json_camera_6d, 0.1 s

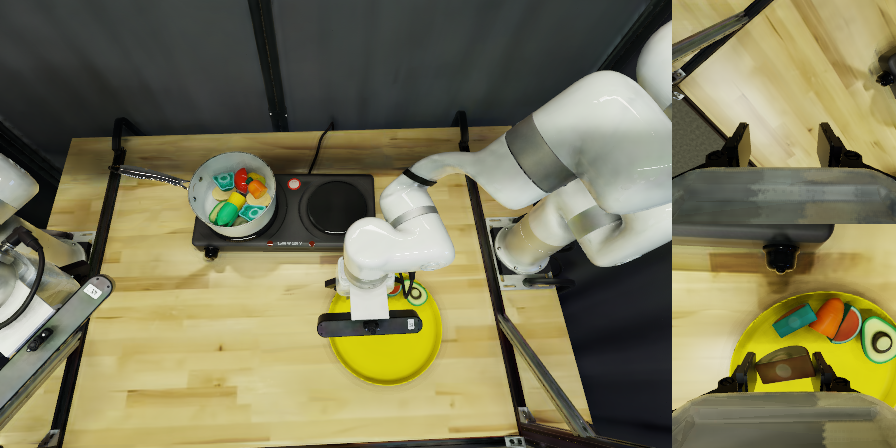R 54 140 812, 1 40 92, 100 -4 0, 52. L -399 139 592, -1 40 92, 57 -75 33, 59. Camera 886, 1 -40 -91
{"right": {"position": [0.054, 0.140, 0.812], "rotation": [-0.034, -0.917, 0.398, 0.999, -0.037, 0.001], "gripper": 0.052}, "left": {"position": [-0.399, 0.139, 0.592], "rotation": [-0.823, -0.522, 0.224, 0.568, -0.753, 0.334], "gripper": 0.059}}

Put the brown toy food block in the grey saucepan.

{"right": {"position": [0.016, 0.106, 0.785], "rotation": [0.083, -0.903, 0.422, 0.997, 0.077, -0.032], "gripper": 0.011}, "left": {"position": [-0.399, 0.139, 0.592], "rotation": [-0.824, -0.521, 0.223, 0.567, -0.753, 0.334], "gripper": 0.060}}
